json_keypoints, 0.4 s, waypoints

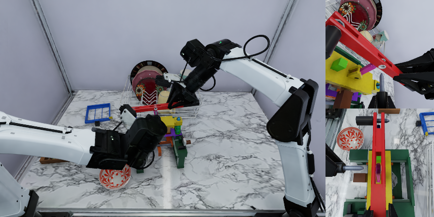R 305 -26 257, -10 63 -77, 99 14 -1, 16. L 234 24 250, 94 -25 -23, 7 -52 85, 12. Camera -186 11 652, 77 -1 -64, 0 -100 2
{"right": {"points": [317.2, -101.7, 349.3, 287.6, -28.1, 257.5, 323.1, -23.2, 257.0]}, "left": {"points": [121.3, 53.7, 277.6, 235.6, 15.9, 264.2, 233.3, 32.6, 236.6]}}

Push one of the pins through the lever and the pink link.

{"right": {"points": [314.6, -100.8, 347.6, 293.4, -25.0, 256.4, 313.1, -22.1, 256.4]}, "left": {"points": [124.1, 52.6, 273.4, 238.0, 18.0, 255.1, 236.6, 28.3, 238.0]}}
